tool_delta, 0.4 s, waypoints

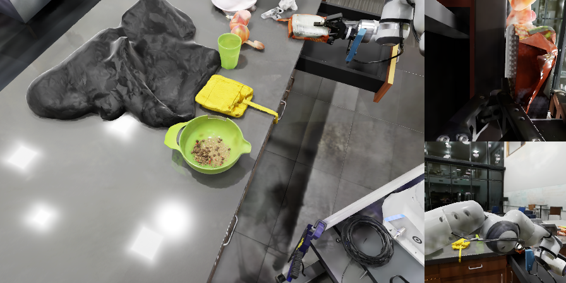R 431 742 1003, -98 6 20, -6 -100 1, 34. Camera 763, -1 86 52, 100 1 0

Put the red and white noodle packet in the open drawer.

R500544491501499500467
